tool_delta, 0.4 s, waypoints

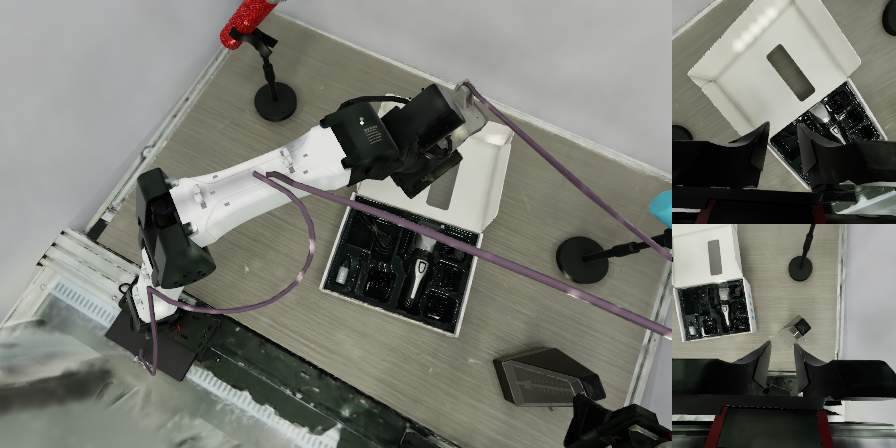R 318 487 -106, 35 65 68, 89 0 -46, 39. L 135 596 259, 52 79 31, 53 -1 -85, 46. Camera 770, -1 97 26, 100 1 0

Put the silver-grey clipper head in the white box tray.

R500500500500500500501 L473428496535494452499
